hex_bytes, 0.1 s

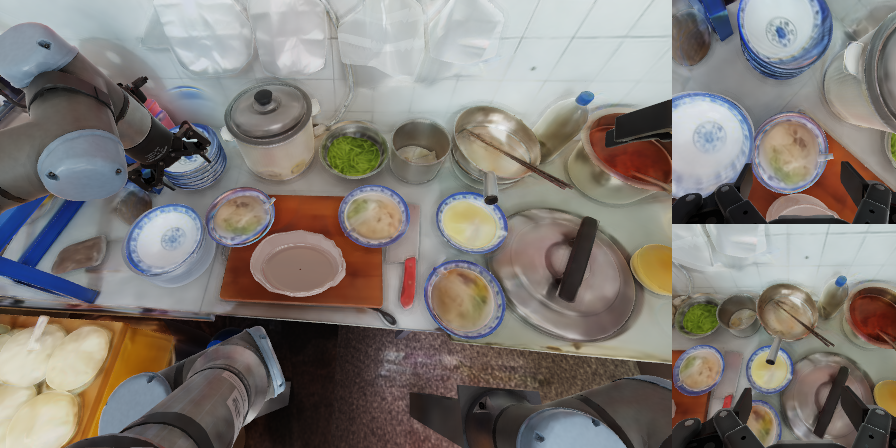R 381 313 273, 2 88 48, 100 0 -5, 88. L -320 503 380, 8 98 20, 78 -18 60, 87. Camera 744, -3 89 45, 100 4 0

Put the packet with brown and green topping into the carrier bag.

8008008008008008000007AD8028DC8507E6739013
